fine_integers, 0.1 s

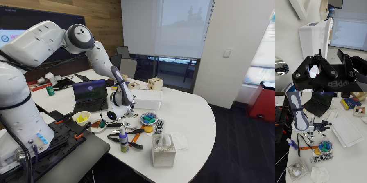R 646 -150 134, 96 16 -21, 20 10 97, 55. Camera -55 -627 654, 75 47 -46, 52 -85 -2
64627,-14962,13436,12132,15267,11595,5507

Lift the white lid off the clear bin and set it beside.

64492,-14636,12311,12211,15166,11895,5606
